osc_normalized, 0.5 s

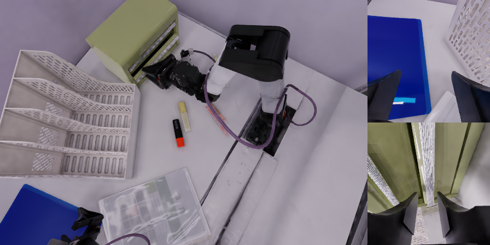R 460 -217 78, 96 -10 -26, -25 3 -97, 33. L 359 320 96, 98 2 -19, 5 -99 12, 87. Camera 150 21 736, 14 -21 -97, -85 -53 -1

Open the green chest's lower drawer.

[0.060, 0.007, 0.002, 0.000, 0.000, 0.000, 0.25, 0.000, 0.000, 0.000, 0.000, 0.000, 0.000, -1.00]
